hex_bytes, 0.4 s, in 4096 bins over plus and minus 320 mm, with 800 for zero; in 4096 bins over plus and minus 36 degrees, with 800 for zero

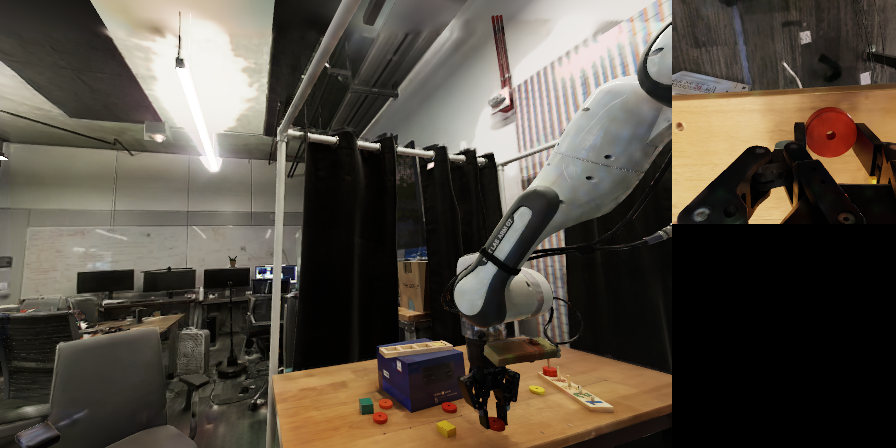R 313 339 619, 0 100 0, -98 0 -21, 36. Camera 392, 1 -14 99, 100 4 0

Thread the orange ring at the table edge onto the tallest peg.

7FF8007FC80780B809FFF
